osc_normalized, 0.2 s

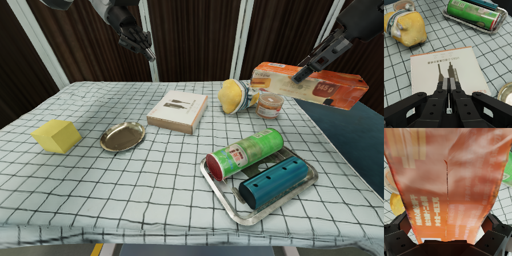R 485 -239 198, 24 44 -87, -87 50 1, 84. L 619 178 206, -31 -64 -70, -90 45 0, 1. Camera 86 -2 340, 77 6 -64, 7 -100 -2

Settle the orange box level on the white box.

[0.080, 0.303, 0.008, 0.000, -0.004, 0.026, -0.98, 0.000, 0.000, 0.000, 0.000, 0.000, 0.000, 1.00]
